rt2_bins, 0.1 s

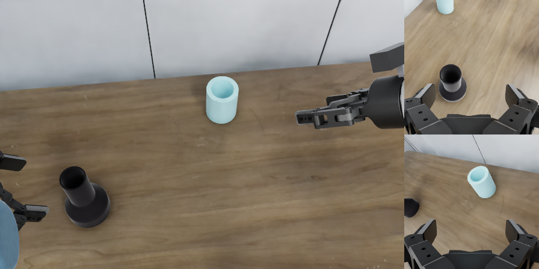R 509 -168 193, 40 63 -66, 51 -75 -41, 85. L 401 271 224, 19 -58 -79, -89 -44 10, 85. Camera 114 57 828, 50 -5 -86, -10 -100 0

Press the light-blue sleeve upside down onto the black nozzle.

0 140 134 120 134 113 146 0 133 130 120 117 121 121 0
